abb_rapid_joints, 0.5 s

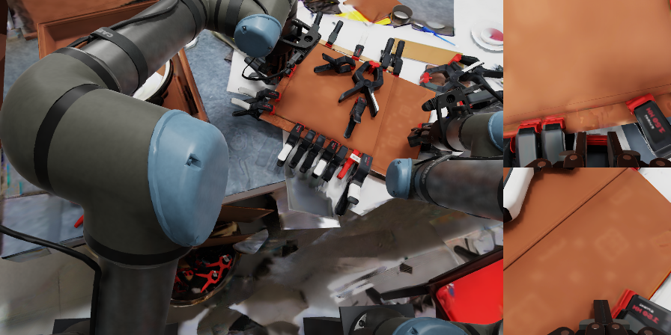R joints -97 -107 -138 4 95 -27, 494 -484 40, 52 1 -85, 30 -94 18, 0. L joints -112 -133 -68 -67 86 107, 653 -123 82, -1 -8 -100, -77 63 -5, 21. Camera 82 -17 768, 41 -3 -91, -4 -100 2
T_ROB_R: MoveAbsJ [-97.4,-106.8,-137.7,4.3,94.6,-27.1], vmax, fine, tool0;
T_ROB_R: g_MoveTo 0.0;
T_ROB_L: MoveAbsJ [-111.9,-132.6,-68.0,-66.7,86.4,107.1], vmax, fine, tool0;
T_ROB_L: g_MoveTo 20.9;

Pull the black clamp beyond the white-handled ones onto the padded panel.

T_ROB_R: MoveAbsJ [-97.4,-107.0,-137.8,4.1,94.4,-27.1], vmax, fine, tool0;
T_ROB_L: MoveAbsJ [-110.8,-131.4,-67.4,-68.3,86.4,108.2], vmax, fine, tool0;
T_ROB_L: g_MoveTo 0.1;
